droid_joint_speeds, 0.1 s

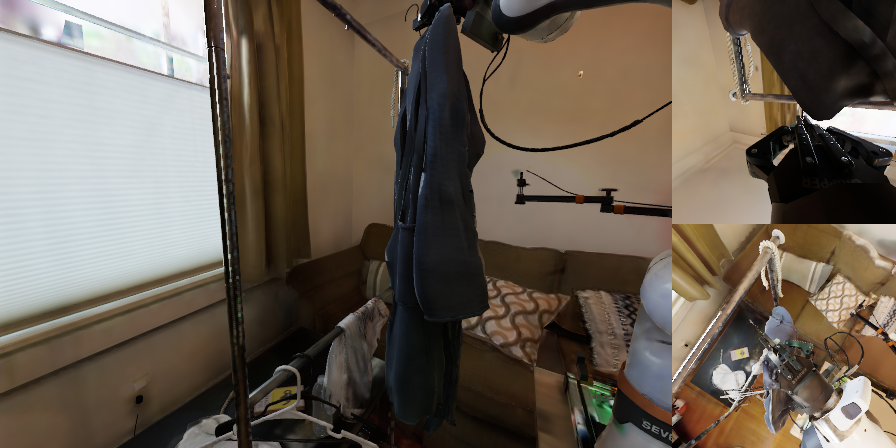R joints -17 -37 1 -115 -7 167 8, 492 -125 1196, 95 -30 -3, 30 95 2, 5. Camera 226 615 817, 56 -81 -17, -82 -57 0

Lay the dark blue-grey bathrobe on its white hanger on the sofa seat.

[-0.46, -0.21, 0.26, -0.05, -0.12, -0.17, 0.31, 1.00]
